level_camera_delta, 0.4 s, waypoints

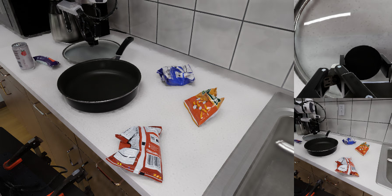R -253 367 918, -1 100 -2, -73 1 69, 59. Camera 427, 0 60 80, 100 -1 0

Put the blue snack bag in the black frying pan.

R500502507502498499521
